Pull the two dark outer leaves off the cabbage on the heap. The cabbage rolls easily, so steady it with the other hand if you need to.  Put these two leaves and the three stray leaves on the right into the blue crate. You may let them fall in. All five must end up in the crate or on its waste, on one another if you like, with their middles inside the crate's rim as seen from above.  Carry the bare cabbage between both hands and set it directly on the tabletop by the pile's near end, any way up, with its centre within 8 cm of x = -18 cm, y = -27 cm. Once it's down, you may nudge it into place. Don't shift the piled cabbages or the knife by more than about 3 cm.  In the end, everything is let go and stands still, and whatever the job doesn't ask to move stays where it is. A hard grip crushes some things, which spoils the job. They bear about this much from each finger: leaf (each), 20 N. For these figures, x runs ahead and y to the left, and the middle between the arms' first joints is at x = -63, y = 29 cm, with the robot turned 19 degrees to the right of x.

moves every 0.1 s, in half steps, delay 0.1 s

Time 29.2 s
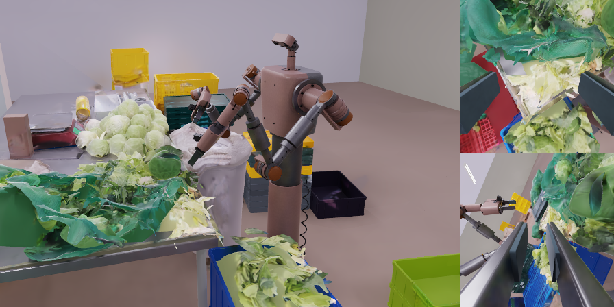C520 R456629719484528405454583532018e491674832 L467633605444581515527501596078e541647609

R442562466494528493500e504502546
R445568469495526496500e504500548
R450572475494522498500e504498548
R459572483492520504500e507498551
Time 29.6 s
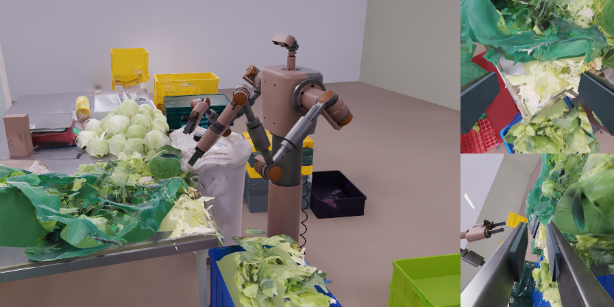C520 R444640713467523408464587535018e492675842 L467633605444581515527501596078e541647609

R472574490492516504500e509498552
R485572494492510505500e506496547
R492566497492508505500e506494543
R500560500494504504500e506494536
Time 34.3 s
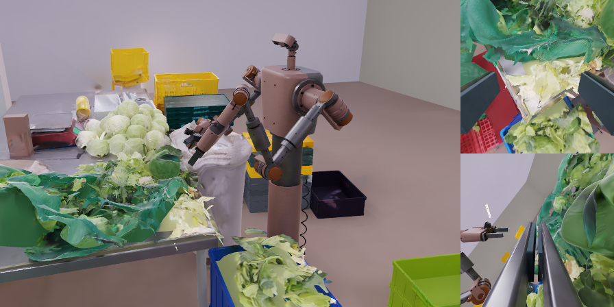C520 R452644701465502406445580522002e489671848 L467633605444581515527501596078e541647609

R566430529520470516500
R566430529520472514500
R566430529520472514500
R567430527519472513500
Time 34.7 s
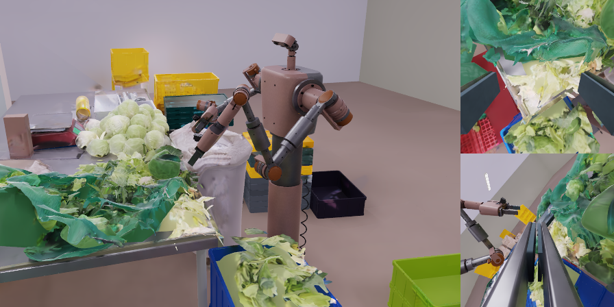C520 R466631707484514402433571521002e471655854 L467633605444581515527501596078e541647609

R564432528517472513500e454442492
R563434525517474513500e466460477
R544448518512482507500
R530462511506488507500
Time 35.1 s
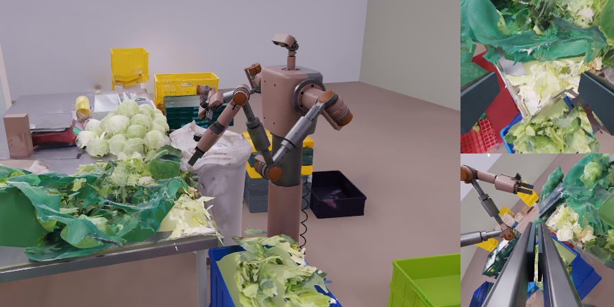C520 R477619712500526403424563517002e463644853 L467633605444581515527501596078e541647609

R513482505503494503500e501506481
R504494501e508518484
hold
hold
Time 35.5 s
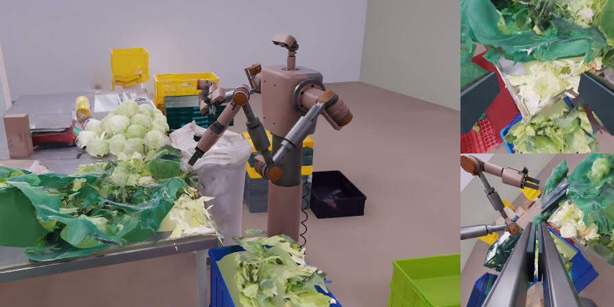C520 R479618713502527404423562516002e461643851 L467633605444581515527501596078e540647609

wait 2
L486500514500506500500e497498501
L451506557499522504500e490492503
L416516614498544506500e482486508
L397530665499560504500e474480512
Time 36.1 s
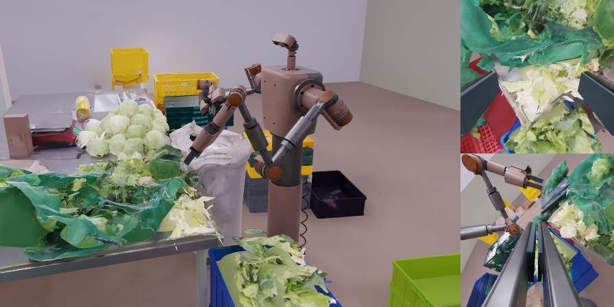C520 R479617713502527404423562516002e461643851 L458635616445580524542502591078e539645610

L397546699503564503500e469474514
L412562711505562504500e470474517
L436574702506554502500e472474517
L458576672507542498500e475476516
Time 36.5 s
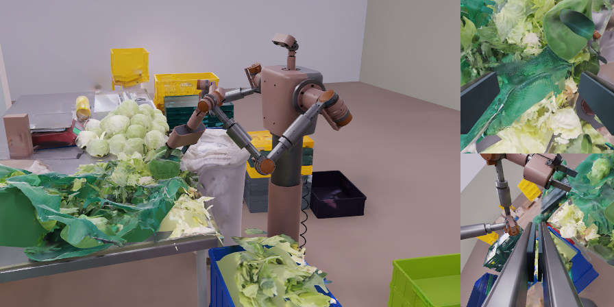C520 R479617713502527404423562516002e461643851 L439646658458577548577503564078e534641612

L475566627505530498500e480480514
L486544574503516499500e488488510
L496518528501506498500e494494504
L500504506
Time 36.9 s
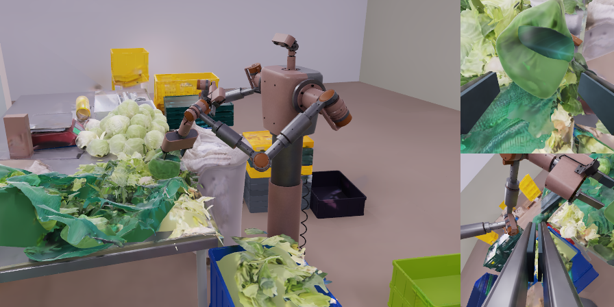C520 R479617713502527404423562516002e461643851 L436656676466576555585500552078e531638615

hold
hold
hold
L499502502502500501460
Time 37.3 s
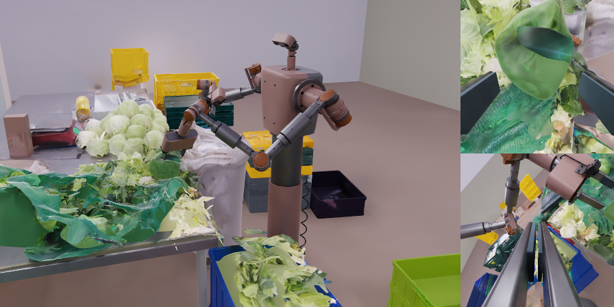C520 R479617713502527404423562516002e461643851 L436656676467576555585500552078e530638615

L499502504500500500460
L499504504500500500470
L497504503500500500487
L497504501500500500495
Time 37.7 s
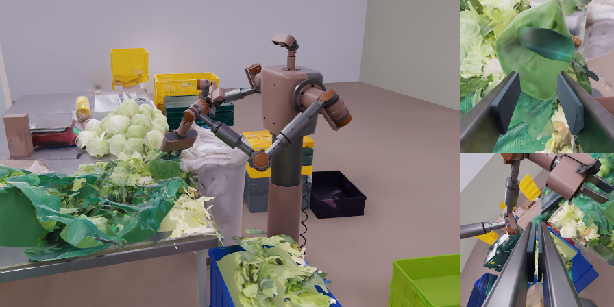C520 R479617713502527404423562516002e461643851 L436656676466576555585500552032e530637615

L499504502e502494488
L499506504e503494486
L499506504
L499504502
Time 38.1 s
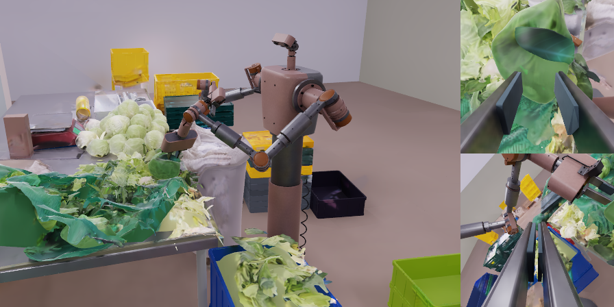C520 R479617713502527404423562516002e461643851 L435657677466576555586500551031e530637614

L497504501
L497504503
L499504504
hold
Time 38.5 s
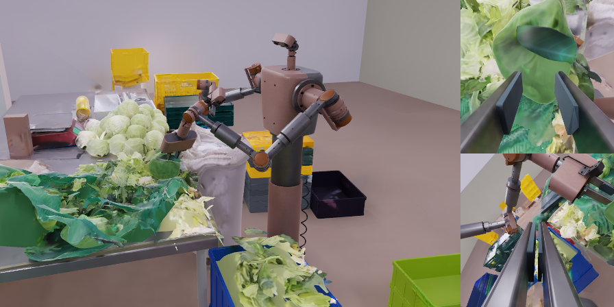C520 R479617713502527404423562516002e461643851 L435657677466576555586500552031e530637614

L499504502
L497504501e502494488
L497504503e502492488
L499504502
L499504502
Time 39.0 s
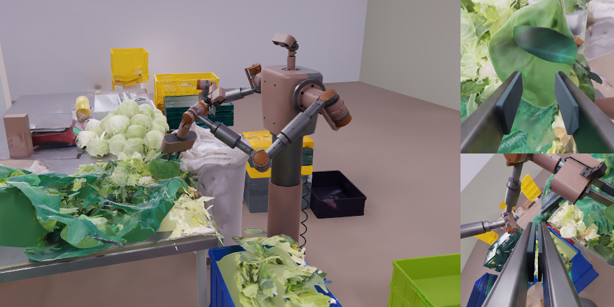C520 R479617713502527404423562516002e461643851 L435658678466576555586500551031e530636613

L499504504
L499504504
hold
L497504501
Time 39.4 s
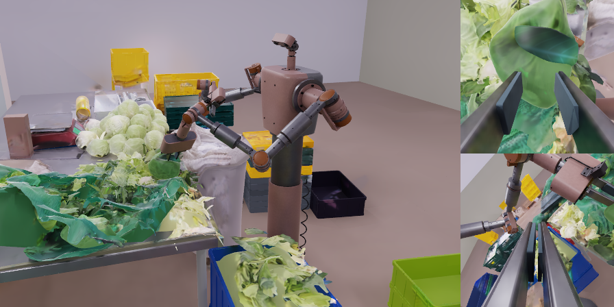C520 R479617713502527404423562516002e461643851 L434659678466576555586500552031e530636613

L497504501
L499504502
L499504504
L499504504e501494492
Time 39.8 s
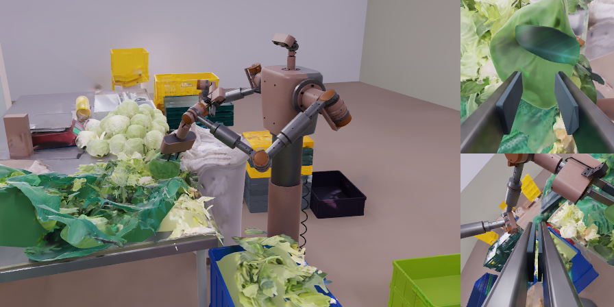C520 R479617713502527404423562516002e461643851 L434659678466576555585500552031e530636613

L499504504e502494490
L499506504
L497504501
L497504501
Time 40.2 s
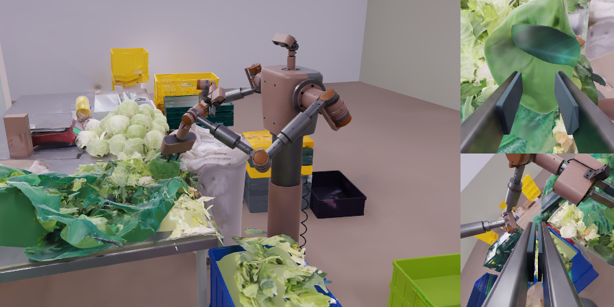C520 R479617713502527404423562516002e461643851 L434661679467576555586500552031e530635613

L499504504
L499504504
L499504504
L499506504
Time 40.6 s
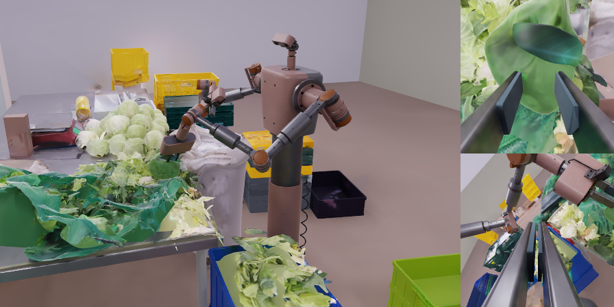C520 R479617713502527404423562516002e461643851 L433661680466576555586500552031e530635613

L497504503
L497504503e501494492
L499504502e501494492
L499504504
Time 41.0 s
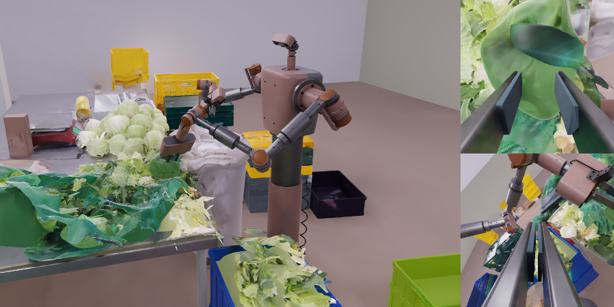C520 R479617713502527404423562516002e461643851 L433662681467576555586500551031e530635613

L497504501
L497504501
L499504504
L499504504
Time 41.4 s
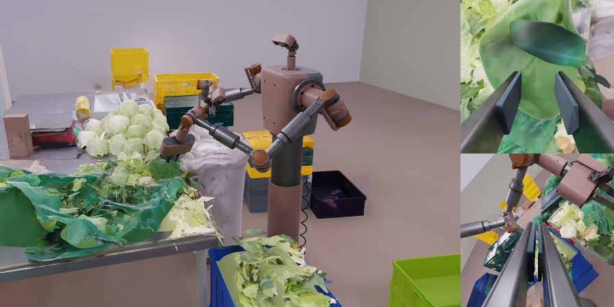C520 R479617713502527404423562516002e461643851 L433663681467576555586500552031e530635613

L499504504
L499506504
L497504503
L497504503e501494492
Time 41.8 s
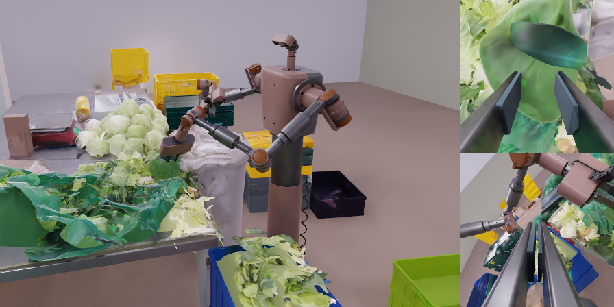C520 R479617713502527404423562516002e461643851 L432663681466576555585500552031e529635613

L499504504e501494492
L500500500
L500500500
hold
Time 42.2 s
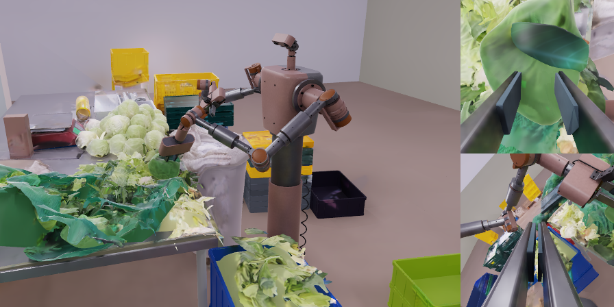C520 R479617713502527404423562516002e461643851 L431663682466576555585501552031e529634613

hold
L499502502
L499504502
L499504504
L499504504
L499504502
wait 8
R494508500499504497500
R485518501497508497500
R470538502496518492505e548566498
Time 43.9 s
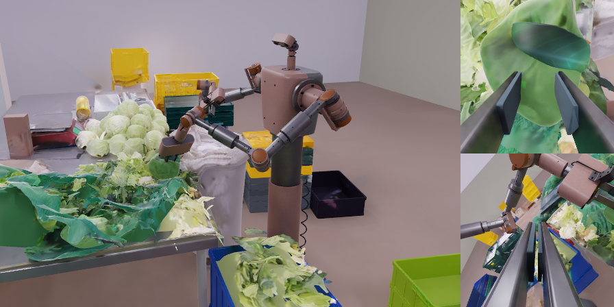C520 R478619713500526404424562517002e464646851 L431663682465576555585501552031e529634613

R457552501493524489505e565584498
R472538500495518490505
R472540500495518492505
R461546501493524491500
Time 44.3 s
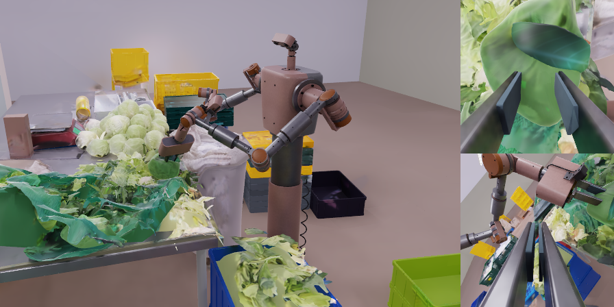C520 R469626713486522403431568525004e473657852 L431663682465576555585501552031e529634613

R467546503495520490500
R468544501495518490500
R459550502493524489500e564554494
R465546502495520492500e560548492
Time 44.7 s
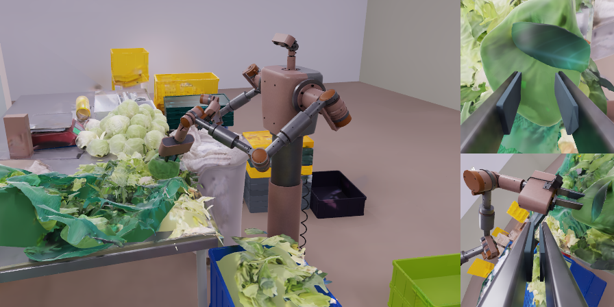C520 R461636713472519406441574533004e482666853 L431663682465576555585501552031e529634613

R468546501495520490505
R459550502493524489505
R468544501495520492500
R468546499495520490500
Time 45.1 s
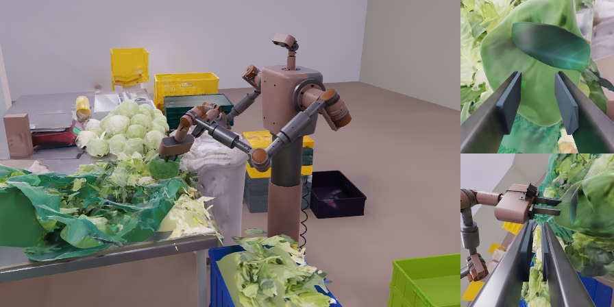C520 R455646714460519410451578538008e495674850 L431663682465576555585501552031e529634613

R460550498493522489500
R466544500495518492500
R474538490498512495500
R479530482499506497500e523514472
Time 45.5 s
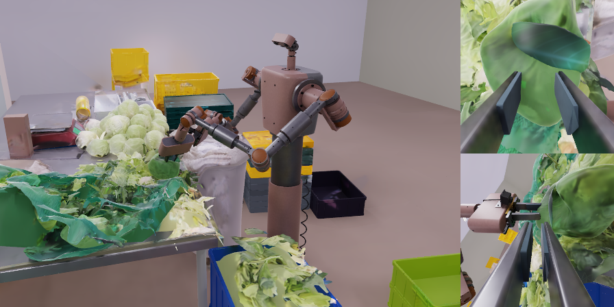C520 R448654713450518415460582541008e504680847 L431663682465576555585501552031e529634613

R482528479499504497500
R485524482
R488518487499502497500
R492512493
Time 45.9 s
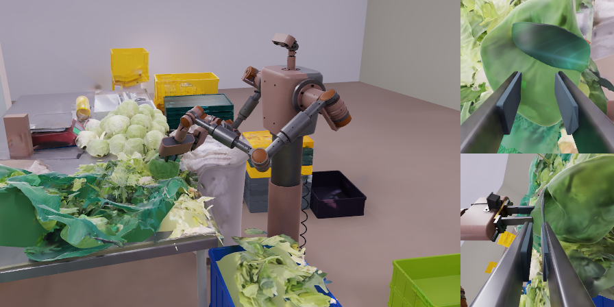C520 R444658710448518416463583541008e506681843 L431663682465576555585501552031e529634613

R495508492
R495508490
R495508490
R495508490
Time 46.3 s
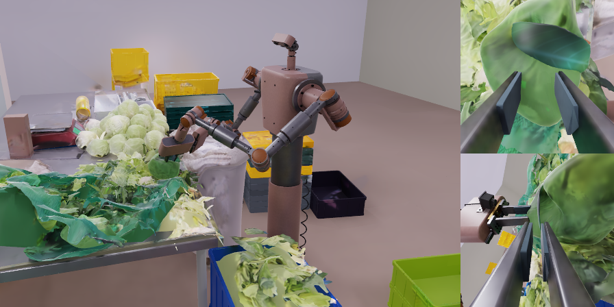C520 R443661708448518416463583541008e506682841 L431663682465576555585501552031e529634613

R495510492
R496506494
R499502497
hold
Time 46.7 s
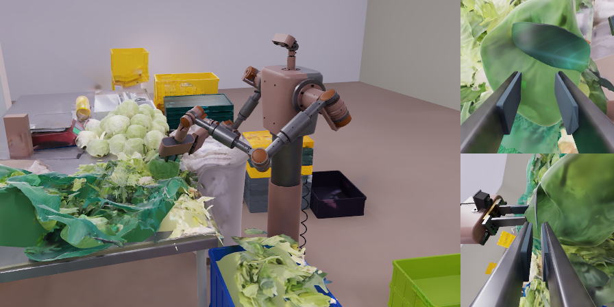C520 R442661707448518416463583541008e507682840 L431663682465576555585501552031e529634613

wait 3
R498504493496504505500
R496506488495506509500
R497512480491508514506
R493514474489510519506
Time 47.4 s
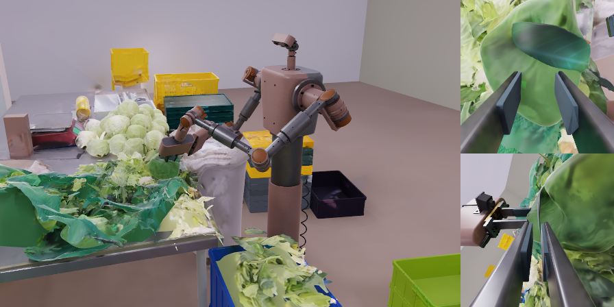C520 R441661705444511418459582539012e511684837 L431663682465576555585501552031e529634613

R495518473490508516500
R493514474492506510500
R491506479496504505500
R489502483
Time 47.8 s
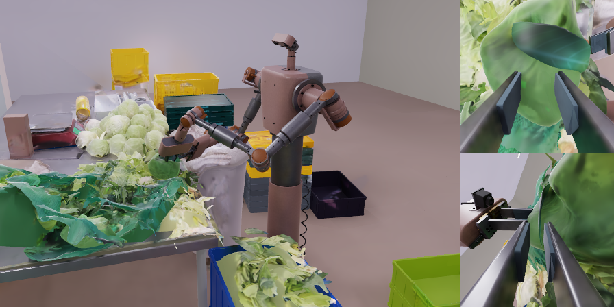C520 R440664699440502420453581537013e518686832 L431663682465576555585501552031e529634613

R493500489
R493500491
R493500491
R491500490
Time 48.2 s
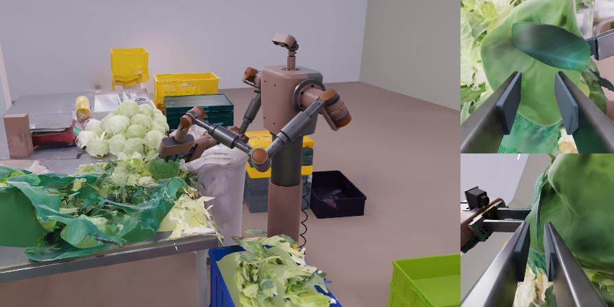C520 R438665697440502420454581537013e518686829 L431663682465576555585501552031e529634613

R494500493
R494500493
R495500492
R496500494
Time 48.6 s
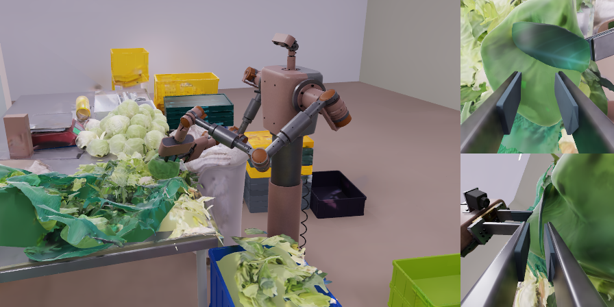C520 R437664696440500420453581536013e517686828 L431663681465576555585501552031e529634613

hold
hold
hold
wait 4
R500502500500500500495
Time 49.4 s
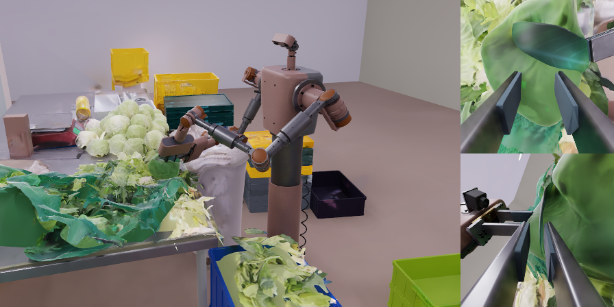C520 R437664695440500420453581536013e516685827 L431663681465576555585501552031e529634613

R499502502500500500495
R499502502
R497502501
hold
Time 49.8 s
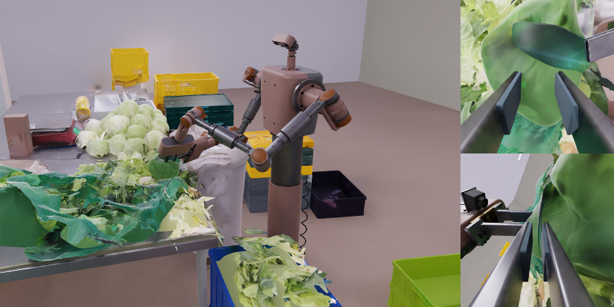C520 R437664695440501420453581536008e516685827 L431663681465576555585501552031e529634613

hold
hold
L501502503
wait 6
L501502503
L501502503
hold
R500500500500500500506
R500500500500500500506
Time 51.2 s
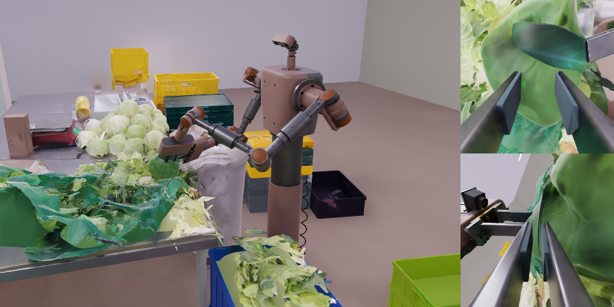C520 R437664695440500420453581535011e516685827 L431663681465576555585501552031e529634613

hold
hold
hold
hold
R500500500500500500492
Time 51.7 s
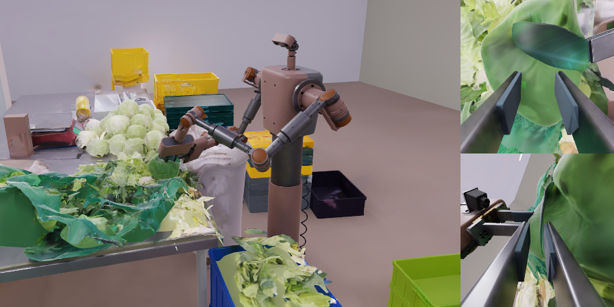C520 R437664695440500420453581535013e516685827 L431663681465576555585501552031e529634613

R500500500500500500492 L501502503
hold
hold
hold
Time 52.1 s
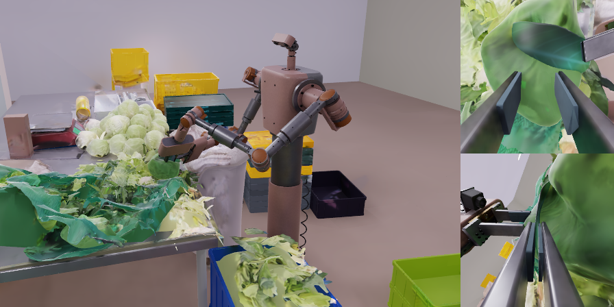C520 R436665695440501420453580537002e516685827 L431663681465576555585501552031e529634613

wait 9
R503498499
R503494497
R505490493
R507486492
R515466495
R522448499
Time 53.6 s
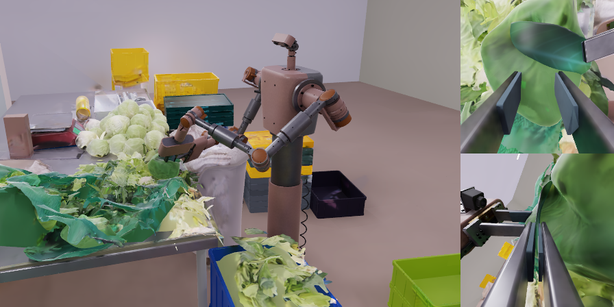C520 R437662695439502421454580537002e515685827 L431663682465576555586501552031e529634613

R535434509504492501500
R542432518508484503500
R551428529511476504500
R559426537515470506500
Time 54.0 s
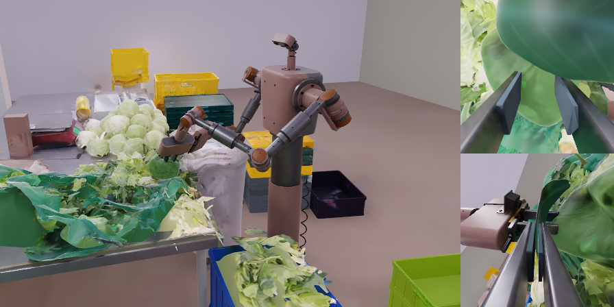C520 R446648697448505415450579535002e506681831 L431663682465576555585501552031e529634613

R562426540517466506500
R563426538519466507500
R562430535516468508500
R562432534514468509500
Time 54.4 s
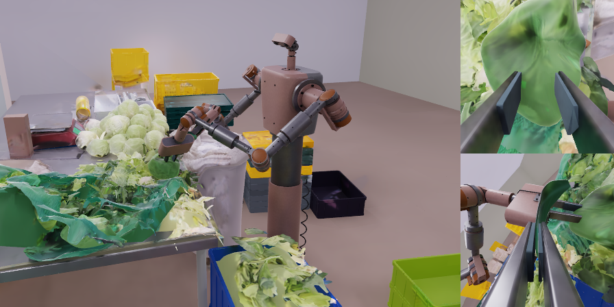C520 R460634705469515406439573531002e485669843 L431663682465576555585501552031e529634613

R562440529513466511500
R561442527513466511500
R557446523514468509500
R556446523514470509500e459456485
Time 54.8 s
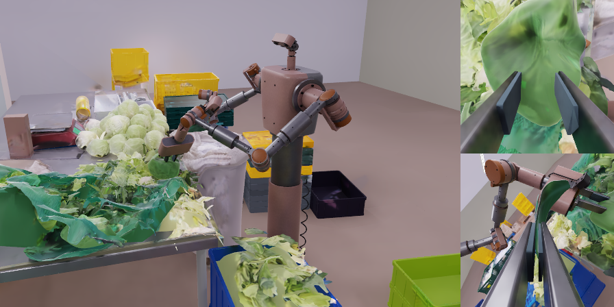C520 R473623710492523403428566522002e471657847 L431663682465576555585501552031e529634613

R541460517508478507500e481484476
R528470510503486503500
R511488504502494501500
R504494501e501504492
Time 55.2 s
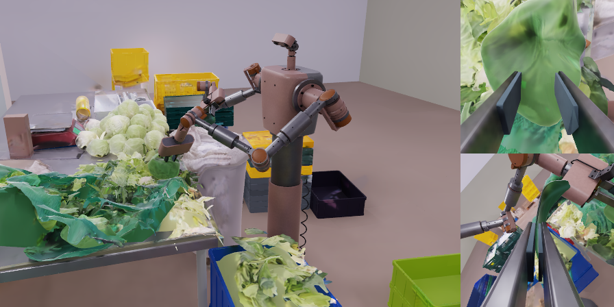C520 R479618713502528404423562517002e467652845 L431663682465576555585501552031e529634613

Re505506493
hold
hold
hold
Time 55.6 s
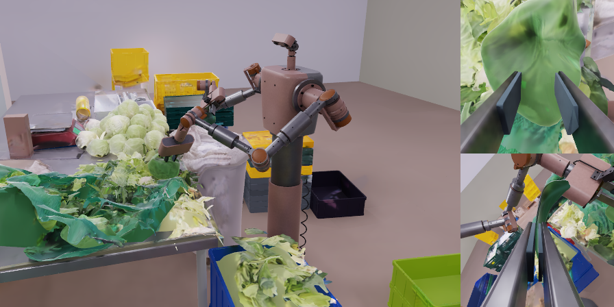C520 R479617713502527404423562516002e467652844 L431663681466576555585501552031e529634613

L502494494e502502501
L507476475498496499500e505508498
L513452447497488501500e511514493
L519428413497482501500e517520489
L528416378495474502500e521524489
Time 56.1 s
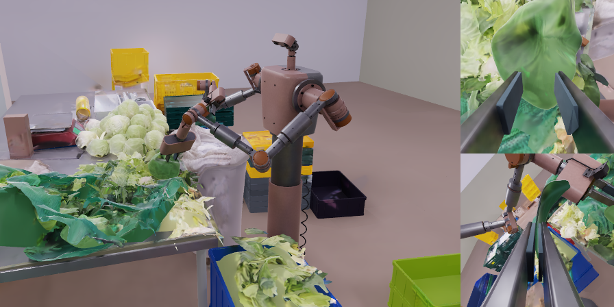C520 R479617713502527404423562516002e467652844 L434656672463577552582501558031e531637612

L539414348495466502500e523526489
L555420326494458500500e525528490
L573430312496450499500e527528491
L587444315499446497500e526528493
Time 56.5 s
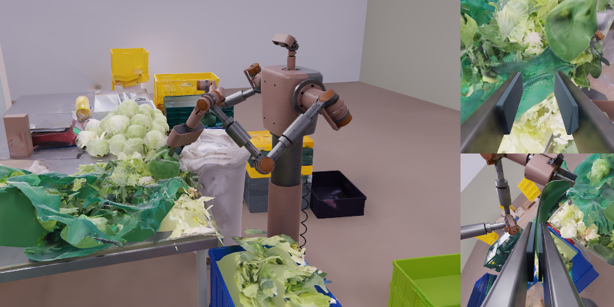C520 R479617713502527404423562516002e467652844 L445639638451579535562503579031e536642610

L599462330500446496500e525526494
L597476359501452496500e521522495
L581486396503462497500e517518495
L553494438503476499500e510510497
